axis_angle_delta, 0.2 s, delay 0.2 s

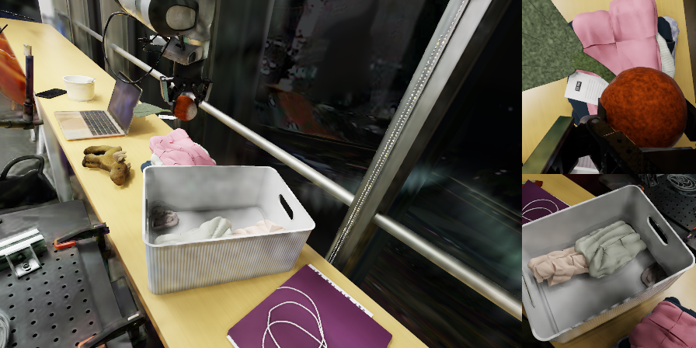R 610 313 278, 7 21 -98, 100 -7 5, 64. Camera 292 -411 548, 60 63 -49, 78 -58 21

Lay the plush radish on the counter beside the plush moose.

position: -2.7 5.5 0.2; rotation: 0.26 -0.36 -0.89 4.5; gripper: 2.5
